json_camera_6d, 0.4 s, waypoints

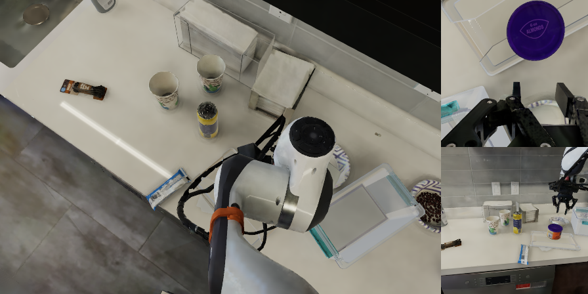R 152 85 814, 5 30 95, -17 -94 30, 45. Camera 959, 1 -33 -94
{"arm": {"position": [0.152, 0.085, 0.814], "rotation": [-0.984, 0.177, -0.006, -0.170, -0.938, 0.303], "gripper": 0.045}}

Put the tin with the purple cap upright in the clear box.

{"arm": {"position": [0.135, 0.069, 0.843], "rotation": [-0.812, 0.573, -0.109, -0.580, -0.773, 0.258], "gripper": 0.081}}
